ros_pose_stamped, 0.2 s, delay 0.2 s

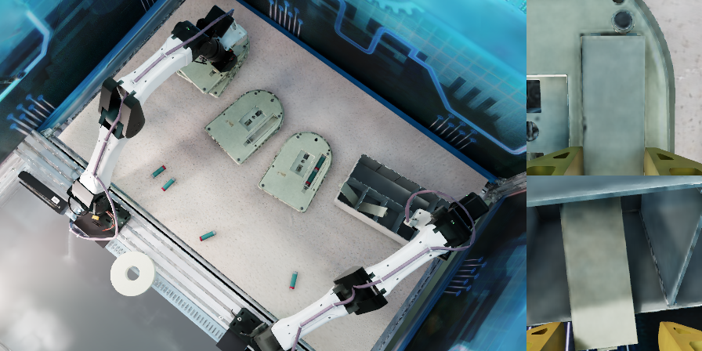R 504 -532 95, 10 -42 -90, 99 6 9, 43. L 560 275 88, 37 -5 -93, -13 -99 0, 28. Camera 138 -195 1281, 17 13 -98, 62 -79 0
right_pose: {position: {x: 0.5037, y: -0.5319, z: 0.0948}, orientation: {x: 0.677, y: 0.702, z: -0.116, w: 0.186}}
right_gripper: {position: 0.0429}
left_pose: {position: {x: 0.5596, y: 0.2748, z: 0.0880}, orientation: {x: 0.980, y: -0.065, z: 0.189, w: 0.012}}
left_gripper: {position: 0.0280}

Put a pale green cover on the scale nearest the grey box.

right_pose: {position: {x: 0.5030, y: -0.5314, z: 0.0971}, orientation: {x: 0.675, y: 0.705, z: -0.114, w: 0.187}}
right_gripper: {position: 0.0244}
left_gripper: {position: 0.0244}
